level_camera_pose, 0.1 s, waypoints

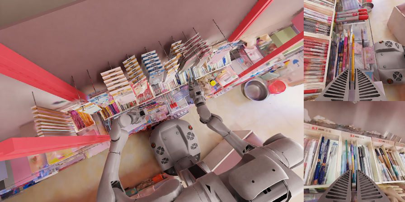R 310 998 414, -9 39 92, 95 -25 20, 12. L -48 1039 164, 38 87 31, 39 16 -91, 13. Camera 1310, 0 97 24, 100 0 0
R578749354491539592595475520012 L488760291538587531539516409013

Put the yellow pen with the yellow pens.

R577747350491539591594474521011 L487760291537587531538516409013
